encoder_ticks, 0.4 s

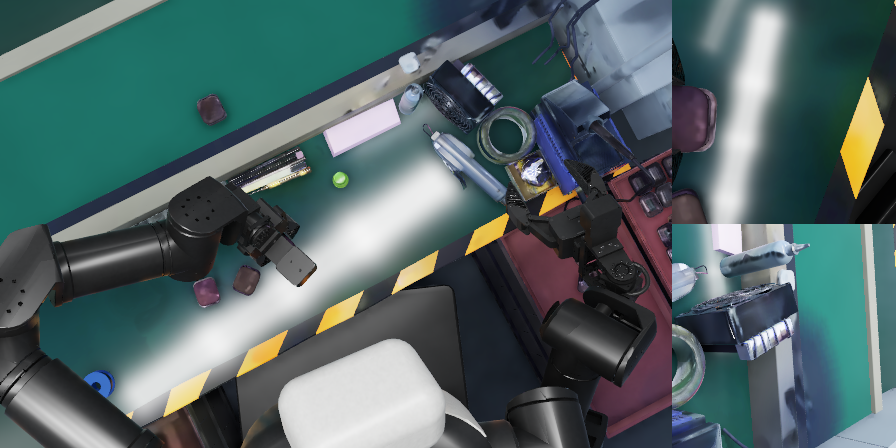R joints 19 -7 -27 -153 19 70 60, 377 -337 208, 78 22 -58, 27 -96 0, 92. L joints -98 45 -124 -122 13 21 -54, 303 99 86, -19 -16 -97, -65 76 0, 39. Camera 263 4 1422, 5 -1 -100, -11 -99 0
2259,1973,1735,310,2264,2841,2734,92,936,2555,638,665,2194,2286,1439,39

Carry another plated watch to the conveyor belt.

2259,1973,1735,310,2264,2841,2734,92,936,2555,645,674,2196,2291,1439,33
